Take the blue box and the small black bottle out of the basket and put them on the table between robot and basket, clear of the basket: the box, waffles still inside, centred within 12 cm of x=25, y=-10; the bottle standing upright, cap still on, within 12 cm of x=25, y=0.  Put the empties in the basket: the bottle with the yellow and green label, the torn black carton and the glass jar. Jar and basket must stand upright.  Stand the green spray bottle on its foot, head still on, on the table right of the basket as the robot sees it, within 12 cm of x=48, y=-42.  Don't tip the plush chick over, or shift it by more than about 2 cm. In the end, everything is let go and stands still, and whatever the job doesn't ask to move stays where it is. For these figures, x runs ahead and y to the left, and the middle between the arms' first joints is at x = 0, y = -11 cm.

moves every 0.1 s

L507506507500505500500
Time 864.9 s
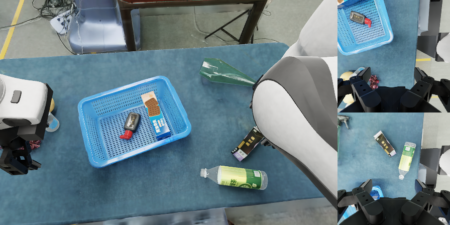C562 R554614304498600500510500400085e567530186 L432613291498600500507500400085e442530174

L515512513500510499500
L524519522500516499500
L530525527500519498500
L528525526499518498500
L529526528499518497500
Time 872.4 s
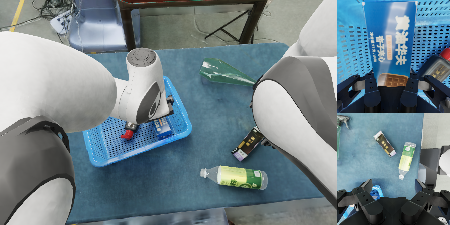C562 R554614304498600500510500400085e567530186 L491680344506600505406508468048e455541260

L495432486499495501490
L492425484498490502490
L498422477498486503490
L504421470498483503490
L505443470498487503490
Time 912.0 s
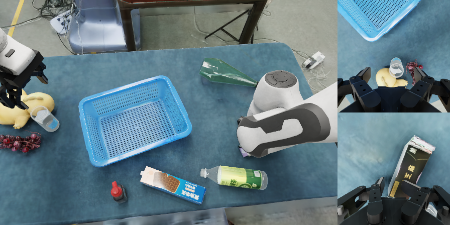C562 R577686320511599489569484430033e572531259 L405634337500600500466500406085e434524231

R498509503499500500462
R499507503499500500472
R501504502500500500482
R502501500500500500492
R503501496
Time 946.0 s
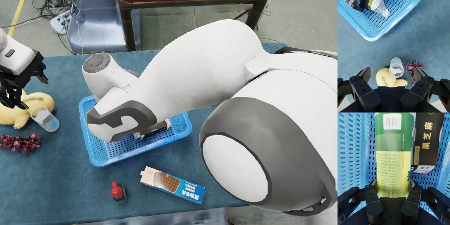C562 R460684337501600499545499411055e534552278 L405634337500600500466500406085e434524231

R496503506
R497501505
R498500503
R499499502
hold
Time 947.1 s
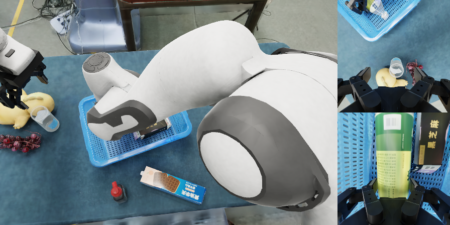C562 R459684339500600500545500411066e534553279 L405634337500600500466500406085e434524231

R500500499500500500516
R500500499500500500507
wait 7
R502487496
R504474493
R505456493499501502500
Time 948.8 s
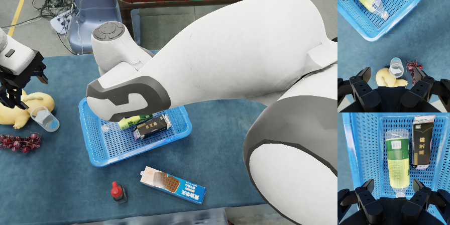C562 R466663346491600501536504407078e543542272 L405634337500600500466500406085e434524231

R554474506497505508500
R539482499498503507500
R536483498499503507500
R537482499499504507500
R542481501500504508500
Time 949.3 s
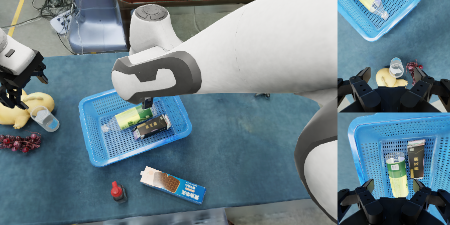C562 R479658350484599499528504404078e551537269 L405634337500600500466500406085e434524231

R537483501500503507500
R539484502500503507500
R540486503500504508500
R543486505500505508500
R535489503501503507500
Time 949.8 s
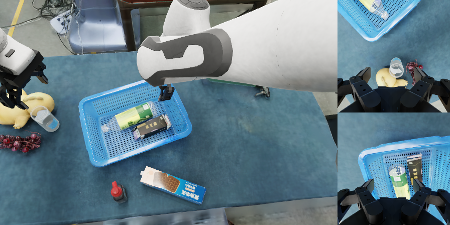C562 R495653356475597500520505402078e558534265 L405634337500600500466500406085e434524231

R536490504501503507500
R537492504501504507500
R541492506500504508500
R534493504501503507500
R536494504501503507500
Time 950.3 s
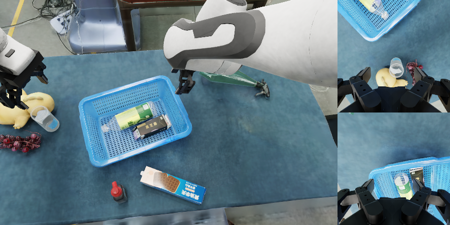C562 R509651361467594502513506401078e563533263 L405634337500600500466500406085e434524231

R536495504500504507500
R540495506500504508500
R533495503500503507500
R535496504499503507500
R535497505499503508500
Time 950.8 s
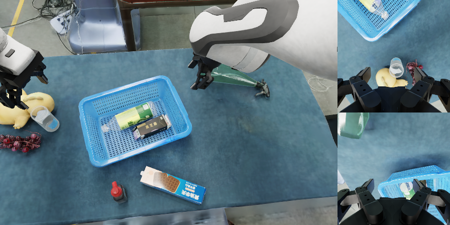C562 R523651366461592505505507400078e568533263 L405634337500600500466500406085e434524231

R539498508499504509500
R531498507499503508500
R532500510500503508505
R532501513500503509505
R536502516500503511500
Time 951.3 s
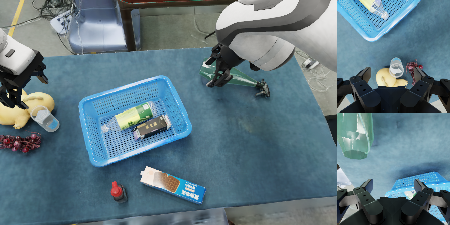C562 R537651369456589507497507400083e573534264 L405634337500600500466500406085e434524231

R529502514500502510500
R531504516500503510500
R532505517500503511500
R535506519500504511500
R528505516500503510500
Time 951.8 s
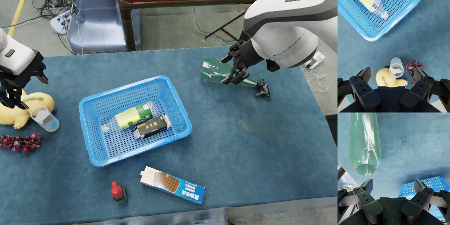C562 R551654374450586510489505401083e579537267 L405634337500600500466500406085e434524231

R530506517501503510500
R531507518501503511500
R535509520501504512500
R528507518501503511500
R529509519501503511500
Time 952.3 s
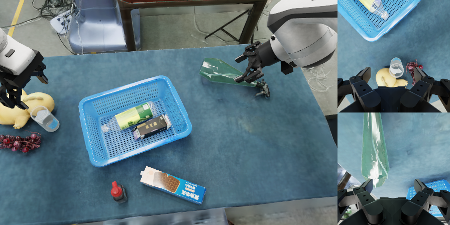C562 R565658378444582512482502402083e587542271 L405634337500600500466500406085e434524231

R530510520502504511500
R532510521502504511500
R528508519502503510500
R524507517503502510500
R519505516503502509500
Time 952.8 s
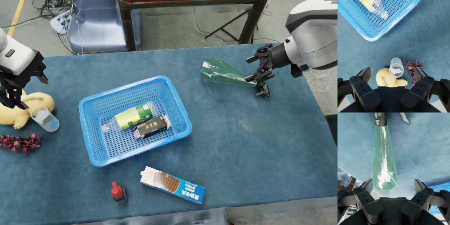C562 R576663383439578515475500403083e594549275 L405634337500600500466500406085e434524231

R516503515503501508500
R513502514503501507500
R511500512503501507500
R509499511503500507500
R508498510503500506500
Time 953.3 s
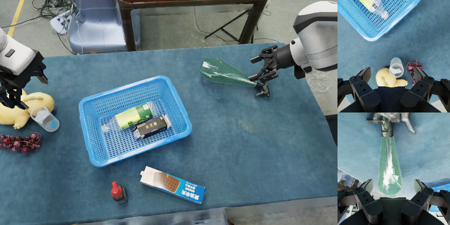C562 R581666385436575517472498404083e597553277 L405634337500600500466500406085e434524231

R508498509503500506500
R508498509503500506500
R508497508503500506500
R505496508503500505500
R503495507504499505500
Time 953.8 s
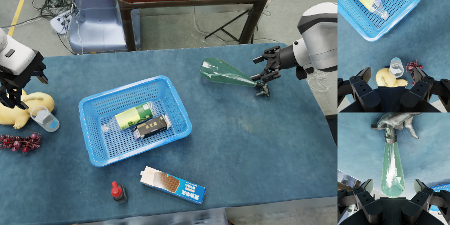C562 R584667387435574518471498404083e599556278 L405634337500600500466500406085e434524231

R501494506504499504500
R500493505503499504500
R500493505503499504500
R500493505503499504500
R501495504503499503500
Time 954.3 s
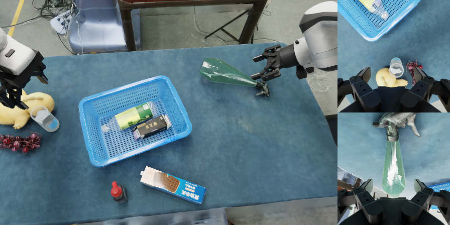C562 R584666388434572519471498404083e599556278 L405634337500600500466500406085e434524231

R501497502502499502500
hold
hold
hold
hold
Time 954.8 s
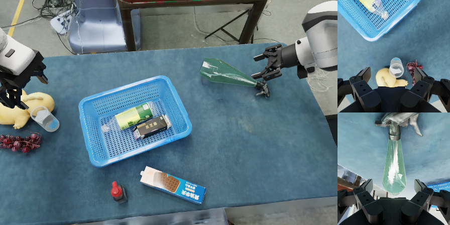C562 R584666388432571519472499404083e600557279 L405634337500600500466500406085e434524231

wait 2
R490510504
R482521509
R474532512
R470540515
R476534514
R479533514
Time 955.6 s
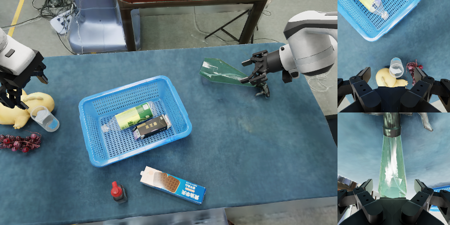C562 R575676390431571517473498404083e598562283 L405634337500600500466500406085e434524231

R481531514
R485526512
R487522510
R490517509
R492513508
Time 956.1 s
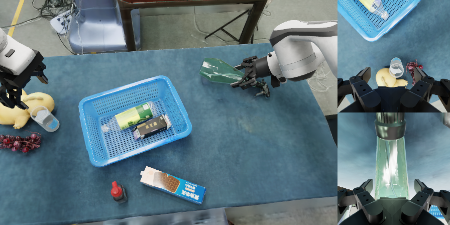C562 R569685391431571517473497404083e597568287 L405634337500600500466500406085e434524231

R495508508502501499460
R497504507502501499460
R498502507502501498460
R499501506502501498460
R499502505501501498460
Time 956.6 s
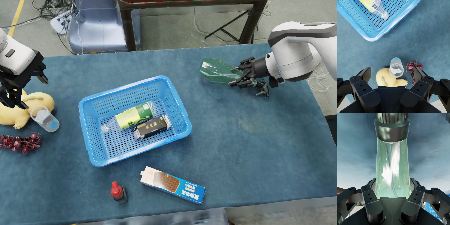C562 R569686392431570517473498404064e597569288 L405634337500600500466500406085e434524231

R499502505501501498460
R499501504501501498460
R499501503
R499501501
hold
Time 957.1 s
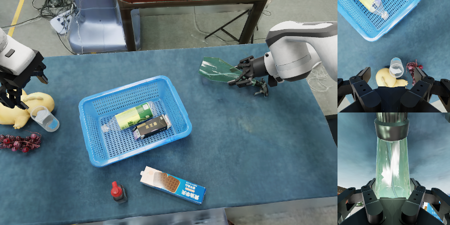C562 R568686393432571519473500404064e597569288 L405634337500600500466500406085e434524231

R500502499
R498489495
R496476492
R495461490
R495448487498500498490
R501441489494502492490
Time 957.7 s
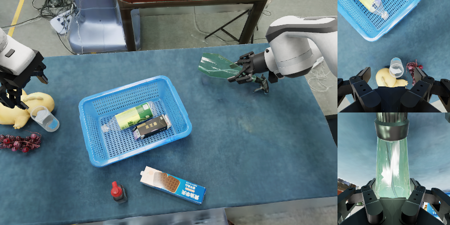C562 R567680395433572520472501404064e595565287 L405634337500600500466500406085e434524231

R507440490490503487490
R507455488491502488490
R505471485492501491490
R503486482494500495490
R505496481494499497490
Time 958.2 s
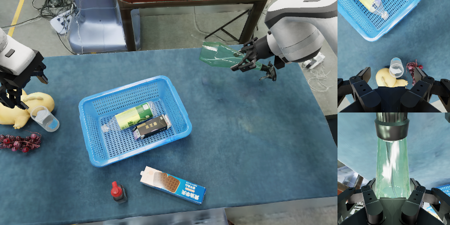C562 R567667397441579519470500405064e589556283 L405634337500600500466500406085e434524231

R505499482495499498490
R505497484495499499490
R503494487497500499490
R501492491
R499493495
